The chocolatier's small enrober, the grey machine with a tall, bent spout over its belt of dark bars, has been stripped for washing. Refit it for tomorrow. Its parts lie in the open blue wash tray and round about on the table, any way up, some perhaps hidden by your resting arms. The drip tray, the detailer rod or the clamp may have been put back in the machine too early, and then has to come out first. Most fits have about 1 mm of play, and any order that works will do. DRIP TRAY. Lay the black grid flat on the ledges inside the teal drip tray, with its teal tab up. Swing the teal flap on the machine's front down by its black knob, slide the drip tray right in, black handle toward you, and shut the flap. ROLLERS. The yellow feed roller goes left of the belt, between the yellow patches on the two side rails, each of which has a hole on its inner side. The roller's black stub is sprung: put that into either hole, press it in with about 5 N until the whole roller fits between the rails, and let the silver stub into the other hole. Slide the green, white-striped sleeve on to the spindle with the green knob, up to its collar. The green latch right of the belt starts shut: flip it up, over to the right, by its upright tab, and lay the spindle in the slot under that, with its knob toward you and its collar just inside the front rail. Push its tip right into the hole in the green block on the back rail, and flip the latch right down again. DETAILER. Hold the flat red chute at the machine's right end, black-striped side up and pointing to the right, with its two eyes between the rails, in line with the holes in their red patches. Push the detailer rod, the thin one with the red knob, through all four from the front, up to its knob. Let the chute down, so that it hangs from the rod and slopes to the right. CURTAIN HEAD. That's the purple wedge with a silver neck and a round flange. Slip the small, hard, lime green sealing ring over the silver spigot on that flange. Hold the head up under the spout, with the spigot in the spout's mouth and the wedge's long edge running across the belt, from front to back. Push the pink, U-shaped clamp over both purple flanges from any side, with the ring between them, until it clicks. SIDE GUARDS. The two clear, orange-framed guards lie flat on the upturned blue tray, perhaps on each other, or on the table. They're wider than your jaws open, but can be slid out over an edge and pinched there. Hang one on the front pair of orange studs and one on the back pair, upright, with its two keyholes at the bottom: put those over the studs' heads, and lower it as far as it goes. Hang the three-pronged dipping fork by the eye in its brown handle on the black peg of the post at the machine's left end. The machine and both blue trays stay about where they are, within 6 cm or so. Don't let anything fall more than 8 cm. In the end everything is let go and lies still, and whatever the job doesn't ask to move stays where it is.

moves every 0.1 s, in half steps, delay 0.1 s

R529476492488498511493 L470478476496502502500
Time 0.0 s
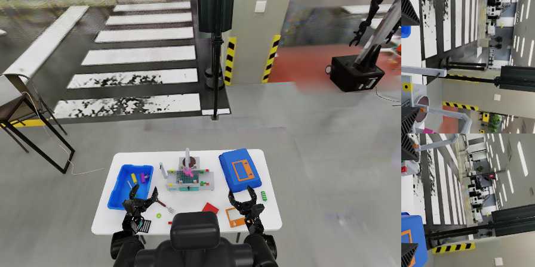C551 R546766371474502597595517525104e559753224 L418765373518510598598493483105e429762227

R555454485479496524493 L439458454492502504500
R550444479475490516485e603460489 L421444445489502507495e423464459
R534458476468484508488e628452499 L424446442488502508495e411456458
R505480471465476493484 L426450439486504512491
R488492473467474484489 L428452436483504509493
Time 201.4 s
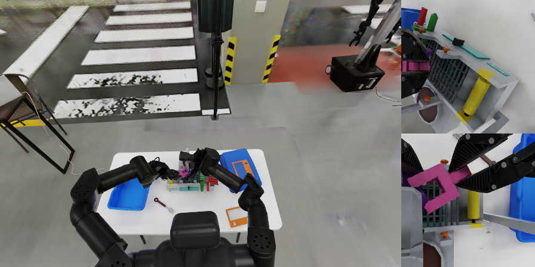C551 R470790398455589500498498600076e552730336 L459779389543585529447499585014e384688317

L511500509
Re506488505 L511500506
Re508486506 L511498506
L512498507
L512498507
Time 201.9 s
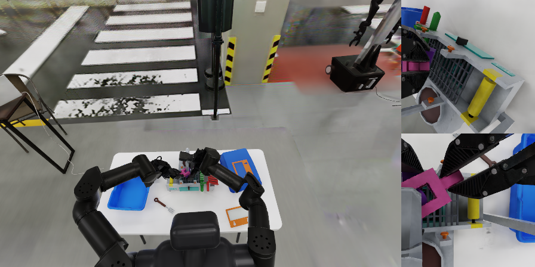C551 R470790398455589500497498600076e553729336 L462779390543586529447498585014e386688319

L512498507
L514498508
L514498508
L509498505
L503498502
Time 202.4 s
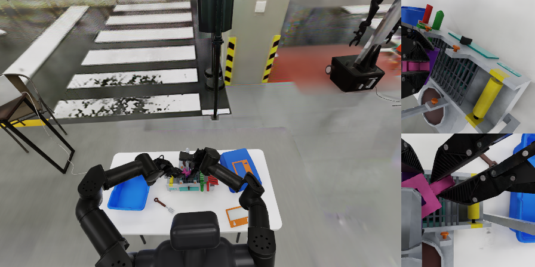C551 R470790398455589501497498600076e553729336 L464779392543586529447498585014e388688320

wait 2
R499498502 L503500502
R498498503 L505500504
L503498502
L502498501
hold
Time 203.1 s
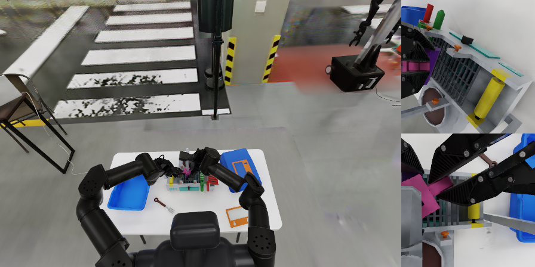C551 R470790398455589500498499600076e553728336 L464779392543586529447498585014e388688321

hold
hold
hold
R498498499500500500514 L503500500500500503514
R498498499500500500514 L503500500500500503514
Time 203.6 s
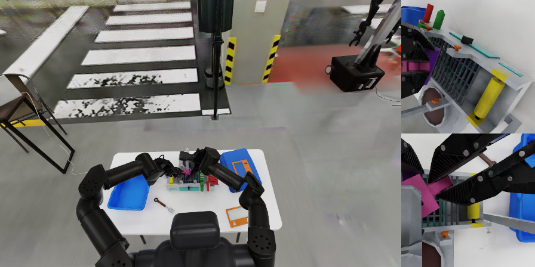C551 R470790398455589500498499600076e553728336 L465779392543586529447498585015e389688321

R500498500500500500512 L503500500500500500511
R500504497499500502505 L496502499500500500505
R500504497 L496502499
R501504498
R501504498
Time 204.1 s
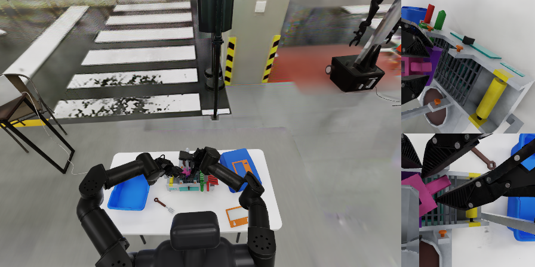C551 R470790398455589500498498600089e553728337 L465779392543586529447498585026e388687320

hold
R508488499 L491482493
R516472500 L482464488
R522454502 L473440486
R523444503 L469428481
R519452505 L482452491
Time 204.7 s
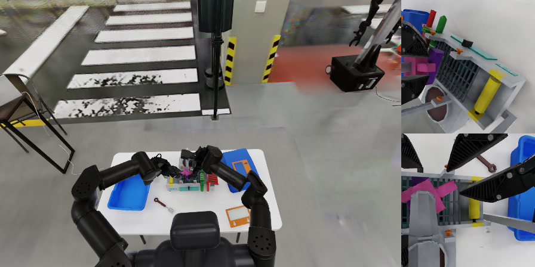C551 R475782398455589500498499600089e557726337 L459768389542586529447498585026e385684317

R512466504 L496482499
R507476501
R507480501
R506482502
R506482502
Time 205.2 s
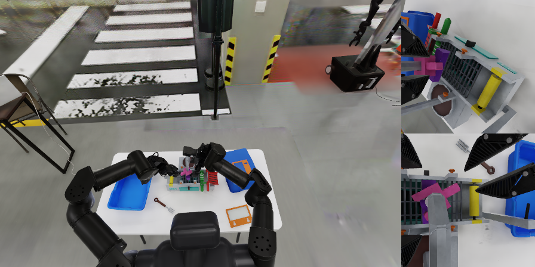C551 R477777398455589500498499600089e560723338 L459767389543586529447498585026e383682315

R506482502
R506482502
R504488501
R502492501
R500496500
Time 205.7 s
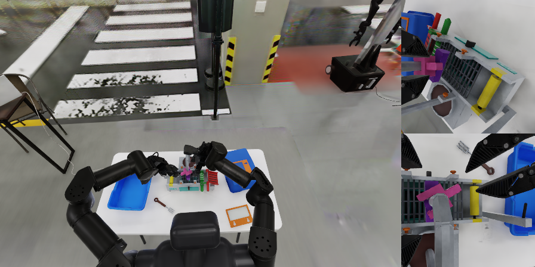C551 R478775398454589500498499600089e562722338 L459767389543586529447498585026e381683313

hold
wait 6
R541492494498518496500 L492504484493476479505
R583486489498534493500 L486506466487450462505
R597488490499540494492 L477514459484442456508
R593494489499538494492 L482510458486444453506
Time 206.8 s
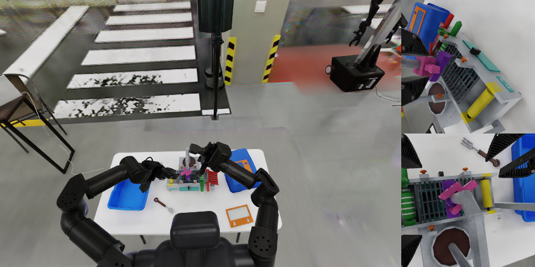C551 R492772397459591509519499598088e569723335 L457767383552577537427517566031e374689304

R591500495500538497490 L481512459486442456507
R592504504501540498494 L481514457485442458505
R595512509501540498493 L484514456484442456507
R593514515500536500495 L481516457484442456505
R553510507500524500500 L490512471490468474500
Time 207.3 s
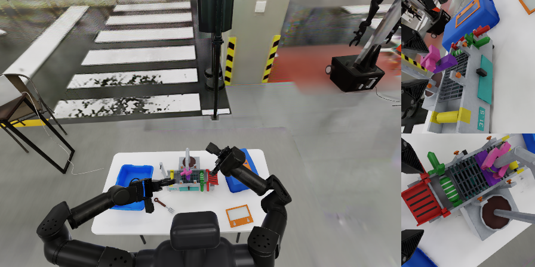C551 R518774398466591522552499585075e582725328 L452769374554560559419557516041e363700281

R557512512501528498494e551442497 L491514470487468474505
R583508525504540498495e550452489 L485506473486450463500
R617514539506552499492e548482474 L485520455479446455506
R628520545504556501495e537510466 L488518454478446454500
R620532544505552504494 L485516458476448453507
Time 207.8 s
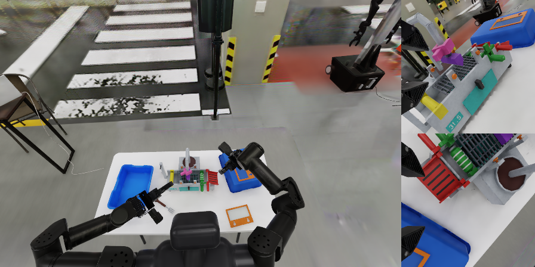C551 R539778406476590536577496563066e590723323 L448770367545551573449582474047e361703270

R603540538502544507500 L489514456474450452505
R593546540504540508500 L484514459474450452506
R592546548505540507500e516512477 L489512459474454449500
R588554550504540508500e512504484 L487512462473458448506
R595558555505538507500 L486508466475460447505
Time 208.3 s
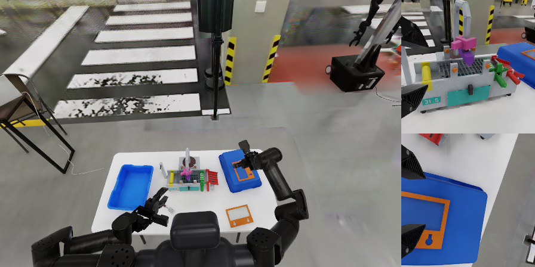C551 R560786417484587547594499534064e593728318 L445773358536551578502583445054e361703264

R553540527502522504500 L484504469478462444505
R515518504499506502500 L484504469478464441500
R494504501 L475508470476468440500
L476510469477472439500e503468454
L474512469480474435500e502468471
